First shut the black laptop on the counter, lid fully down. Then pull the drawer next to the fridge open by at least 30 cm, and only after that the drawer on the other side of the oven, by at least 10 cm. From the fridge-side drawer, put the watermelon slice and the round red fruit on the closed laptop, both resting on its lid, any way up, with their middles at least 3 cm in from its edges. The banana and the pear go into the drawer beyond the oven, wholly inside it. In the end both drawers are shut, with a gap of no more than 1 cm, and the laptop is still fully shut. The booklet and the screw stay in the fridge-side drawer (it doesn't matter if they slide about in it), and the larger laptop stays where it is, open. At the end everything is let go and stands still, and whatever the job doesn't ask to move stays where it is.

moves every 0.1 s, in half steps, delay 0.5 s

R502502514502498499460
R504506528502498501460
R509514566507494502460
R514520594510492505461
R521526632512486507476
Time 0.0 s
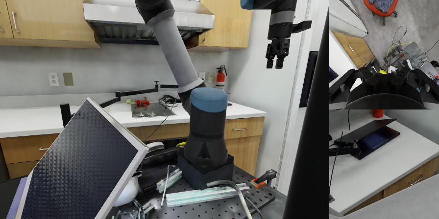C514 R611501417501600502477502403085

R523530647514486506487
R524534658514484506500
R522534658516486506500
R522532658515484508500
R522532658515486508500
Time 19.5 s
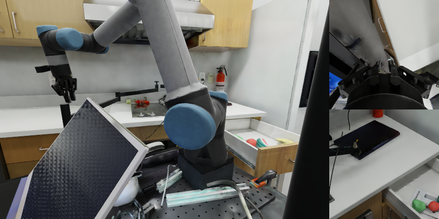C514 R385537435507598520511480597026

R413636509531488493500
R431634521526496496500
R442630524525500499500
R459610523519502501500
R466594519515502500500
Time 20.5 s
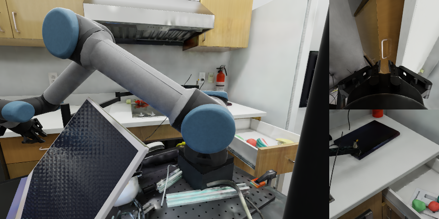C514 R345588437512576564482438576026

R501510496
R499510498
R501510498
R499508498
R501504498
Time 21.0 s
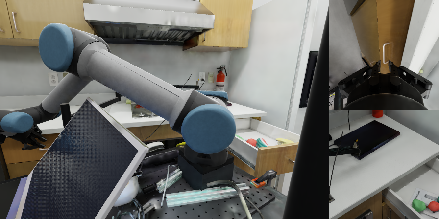C514 R342593438512574566482436575026

hold
hold
hold
hold
R500506506
R502514512
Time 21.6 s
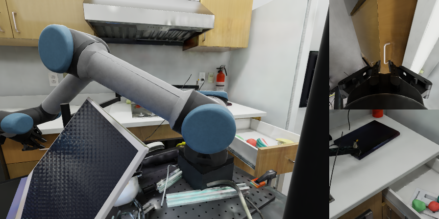C514 R342594438512574566482436575026

R504530528
R508542541
R509548545
R508544541
R506536534
R507532529
R506522513499500498488
R506514500498500499488
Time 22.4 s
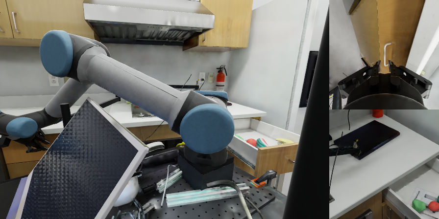C514 R343599443512574566482436575026

R506506486495500497488
R508506479491500497500
R515508454485502492500
R520508434478502490500
R525508415478504488500
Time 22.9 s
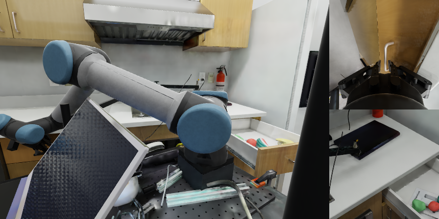C514 R345606448512574566482436575015

R527508410479504487500
R528506400488506487500
R532506390493506485500
R533506386497508484500
R533504386499508484500
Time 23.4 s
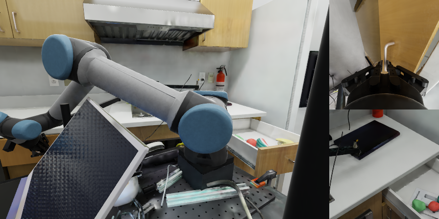C514 R347606438517580557480446582014

R530502391500508485500
R529502393502508485500
R524502407500506487500
R520502421501506489500
R514502448500504494500
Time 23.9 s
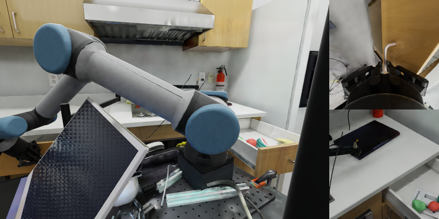C514 R353607415529580552479452585014

R509502466
R504502484
R502502493
R501500498
hold
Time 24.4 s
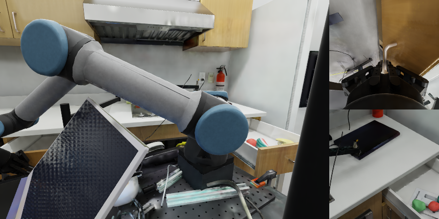C514 R358607397538577551479453586014

hold
R495490491499500498513
R489478484499500498513
R480452477498498501512
R477436473495498504500
R482400489486494510500
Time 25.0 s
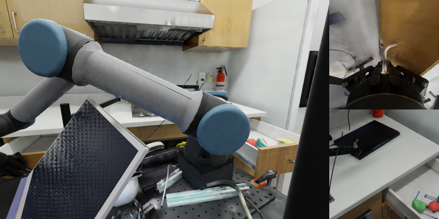C514 R359607394539577551479453586014

R489378505477492515500
R504352528471490521500
R508344535469492522500
R531346553470496524500
R544356564471500521500
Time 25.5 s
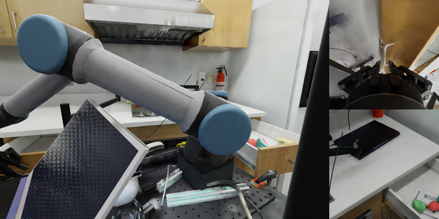C514 R356597389537579549479456587026

R570374579475506520500
R580384585479510519500
R592396591482514518500
R595402595484516515500
R603412594484516515500
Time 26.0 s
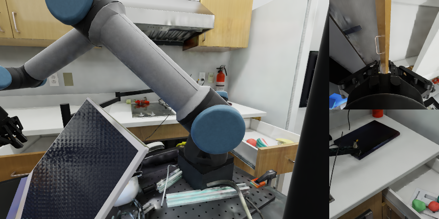C514 R360565398521593530480474594026

R609418591486516515500
R620428585487518512540
R625438582488518510540
R636452576490520509540
R641460573492520509540
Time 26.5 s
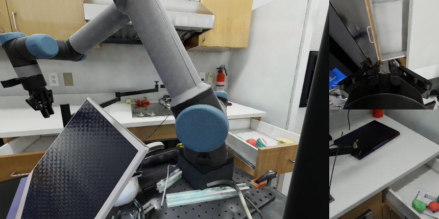C514 R380543417511598514493487599026

R647470566494520508528
R648476562495520506516
R651486557497520505500
R652490555499522502500
R655498550499520502500
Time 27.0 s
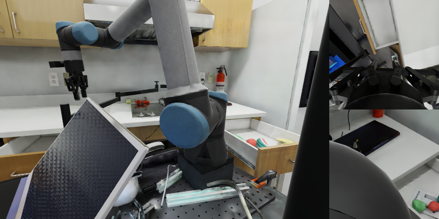C514 R405531434505600504506496600058

R654502548499520502500
R656508545501520502500
R657510543501520502500
R658512538502522501500
R657512536502522501500
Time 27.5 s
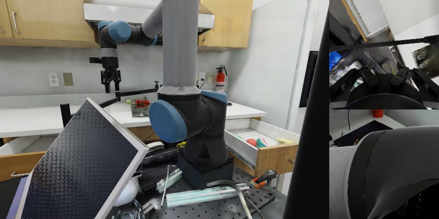C514 R442528448501600500524500597080

R658514532502522501500
R659516529502522501500
R660520525502522501500
R657520524505524503500
R659522521505524503500
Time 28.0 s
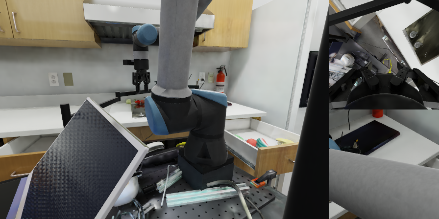C514 R477531458500600500540500592080

R658522517506524505500
R660526512506524505500
R659526509507526504500
R659528507507526504500
R657528503507526504500
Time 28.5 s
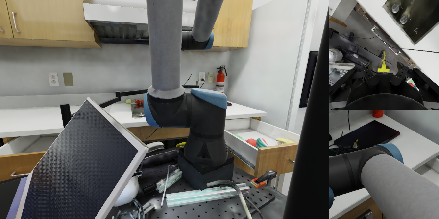C514 R510535463499600502554499584080

R658532498508526506500
R657534495508528506500
R656536491509528508500
R655536489509528508500
R659536488511528507500
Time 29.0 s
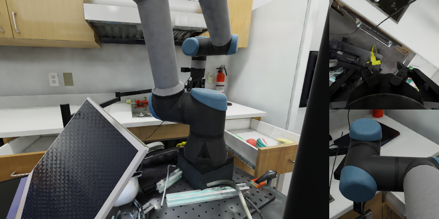C514 R549541466496600508571497570080

R659534488510528505500
R659538488512528505500
R657540488511526507500
R655548487512526507500
R654552485511524507500
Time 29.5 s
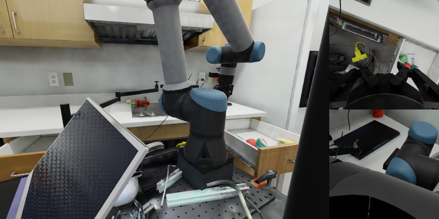C514 R584549465493598516585498552080

R647566483512520505500
R643576484510518505500
R618592483509510503500
R602600484509506503500
R573592484509500502500
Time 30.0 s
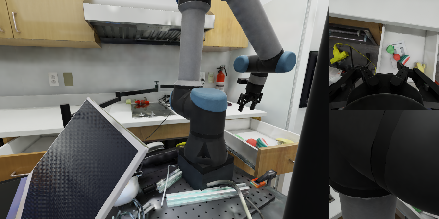C514 R619559462492596527594499533080

R561578488506502500500
R539550490
R529534493502500499500
R515514495
R510506497
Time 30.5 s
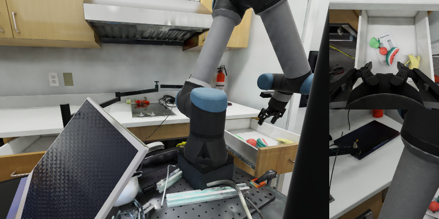C514 R643577459491594534597500526080

R506500498
R506500498
R505500496
hold
hold
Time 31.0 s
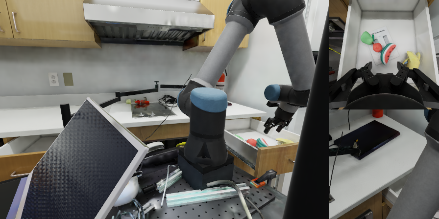C514 R649587458491593536597500526080

hold
hold
R498510507
R497522511500502500500
R493554527501506502500
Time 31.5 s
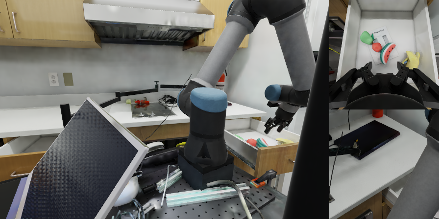C514 R650587457491593536597499526080

R490576536501510502500
R487592546501508502500
R488592543500506500500
R490580536
R492570530
R494546521
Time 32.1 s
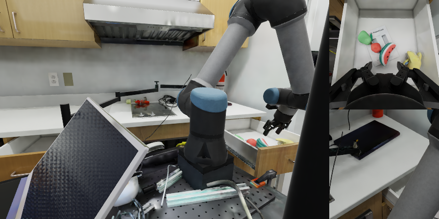C514 R650593460492593537597499523080

R496536514
R496516507500500500460
R499508504500500500460
R499500502500500500460
R498500501499500502460
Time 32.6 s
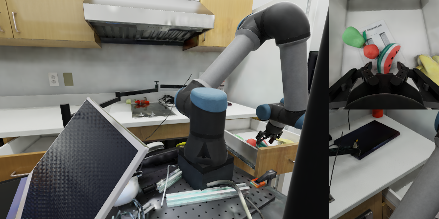C514 R648611468493593537598500520080

R496500501499500502460
R496500501500500500460
R499498502500500500460
R500500500500500500460
hold
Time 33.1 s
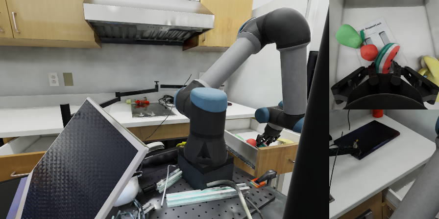C514 R648614469493593537598500520044

hold
hold
hold
hold
hold
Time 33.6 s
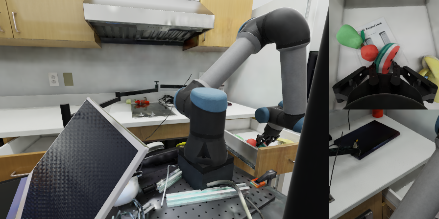C514 R647614469492593537598500520044

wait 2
R499486498
R499474498
R500438494
R502414491
R501388496
R500382500
R498368513500496500490
R493360525500492500490
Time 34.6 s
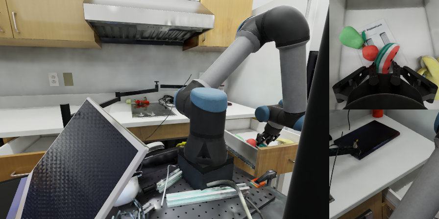C514 R647610469492593537598501520044

R486364552501488498490
R483376570501488498490
R477402603501488498490
R472420623500488500490
R465446642500490500490
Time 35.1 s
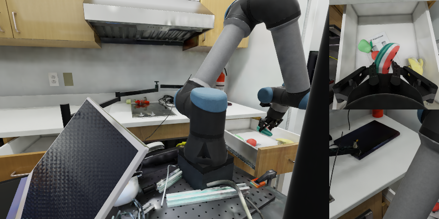C514 R647586469491593536598501521044

R465460646500490500490
R463474649499490498490
R464478651499490498490
R461482649500490500490
R462482651501490502490
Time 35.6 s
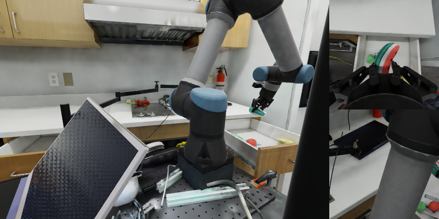C514 R641562492488593536595500531044

R461482649500490500490
R461482649500492500490
R457488649500492500490
R453492648500492500490
R446498646500492500490
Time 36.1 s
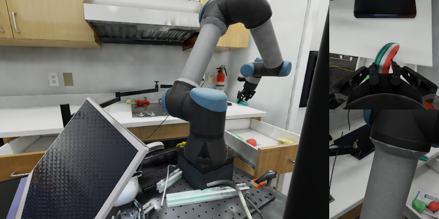C514 R632556526485593535592500539043

R441502643500494500490
R431510640
R426514635498496501490
R428518622
R435520609500496500490
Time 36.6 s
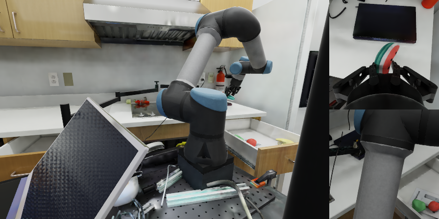C514 R622553559483593534589500545043

R453532579
R465542558
R483552528
R492556515
R499548502
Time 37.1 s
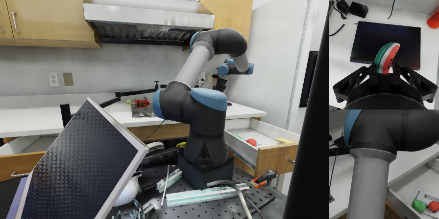C514 R607555588482593533588500547043

R498540501
R498524501498500501527
R498516501498500501527
R498508501498500501527
R498506501500500500521
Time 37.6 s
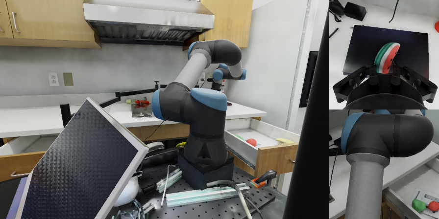C514 R603565595482593533588500548043

R498506501500500500509
R498506501
R498504499
hold
hold
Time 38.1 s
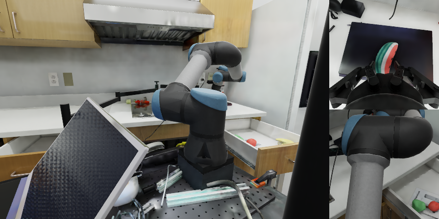C514 R603567595482593533588500548070

hold
hold
hold
hold
hold
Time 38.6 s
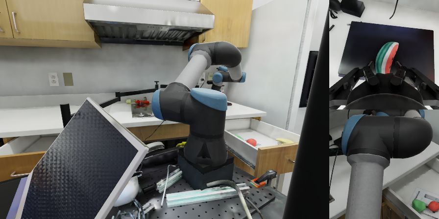C514 R602568595482593533588500548070

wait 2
R502486499
R503472497
R506438492
R509410487
R522406468
R534418452
R556452416
R568476394
R576496371
R574498365
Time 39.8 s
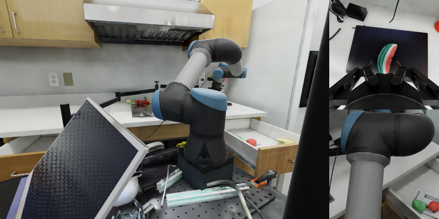C514 R603557593482593532588501548070

R566500357500500500510
R559502355499500498510
R545504351499500498509
R538506349
R531508347499502498500
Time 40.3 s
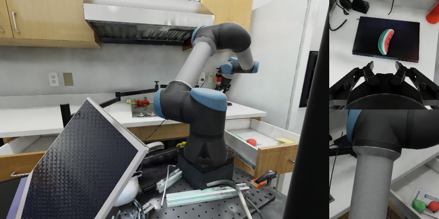C514 R617553569482593532588501548070

R530510349
R528518350
R528524350
R527538352499502498500
R526548357
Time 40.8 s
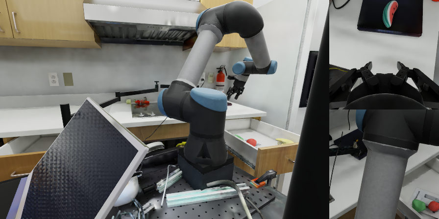C514 R626556538482593531588501548080

R526566365
R526574371
R523580382
R520582392499502498500
R518572413
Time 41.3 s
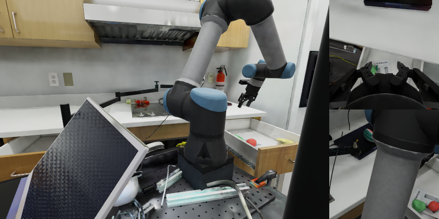C514 R632563504483594531589501546080

R514560429
R511538453
R505528467
R504512486
R502508493
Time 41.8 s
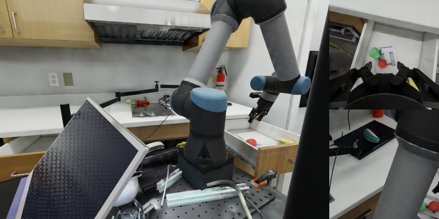C514 R637582475485594531589500545080

hold
hold
hold
hold
hold
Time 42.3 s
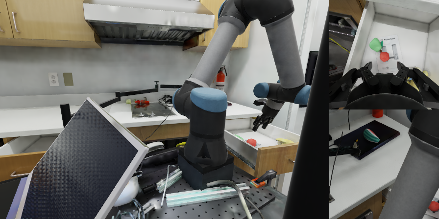C514 R638587469485594531589500545080

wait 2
R499510502
R498522507
R493552517
R488574522
R483588528
R484588530
R487576527
R490564524
R493542517
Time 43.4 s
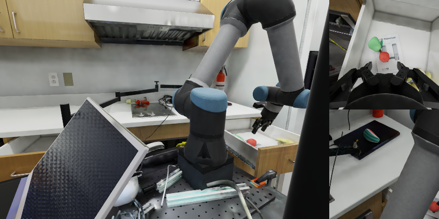C514 R637593470485594531589500545080

R494530514
R498512509500500500460
R500504506500500500460
R501498504500500500460
R499498504500500500460
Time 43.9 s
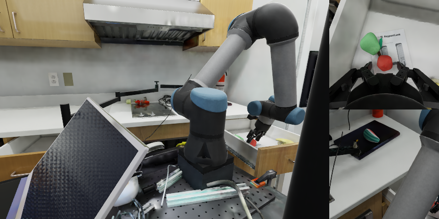C514 R634612476484594530589500545080

R501498502500500500460
R501498502500500500462
R500498500500500500463
R501498502500500500463
R500498500500500500463
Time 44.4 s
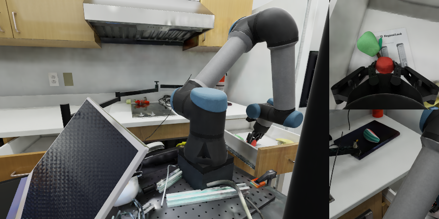C514 R634614476484594530589500545038

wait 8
R500488500
R501474498
R503438497
R505412494
R506388498
R507384502
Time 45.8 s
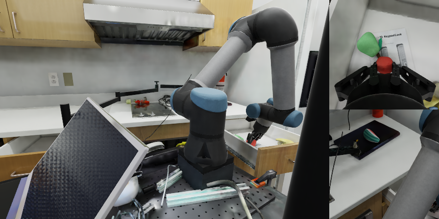C514 R634613477484594530589500545037

R510370520502504499490
R514362533502508499490
R511366564502510499490
R508380583502508499490
R502408616502508499490
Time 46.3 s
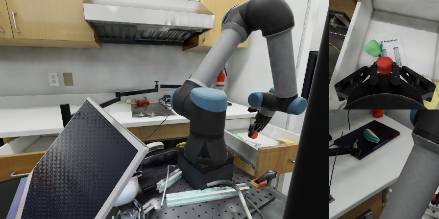C514 R635597476484594530589501545037

R497426635502510499490
R489452652500510500490
R487466652501510502490
R486478655501508502490
R486482655502508501490
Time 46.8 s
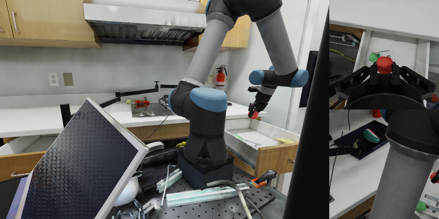C514 R636568488486594532591500540037

R485484657500508500490
R486486657500508500490
R485488657501508502490
R484492655501508502490
R482500656501508502490
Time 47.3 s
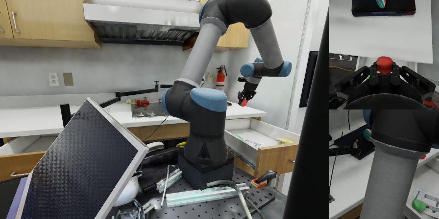C514 R634557525488593534594500533037

R485504657
R483514658500504500490
R482518656
R482526643500504500490
R483526630
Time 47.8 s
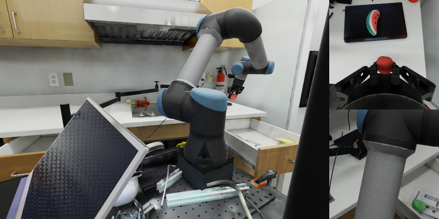C514 R630552560490593536596500527037

R487538596
R490548572
R495562533
R496566516
R498558499
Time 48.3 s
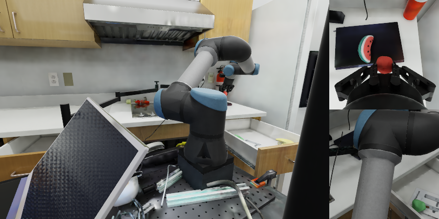C514 R627554593491593537597499525037

R498548501
R498530499499502502533
R498522501499502502533
R498516499498500501533
R500516500498500501525
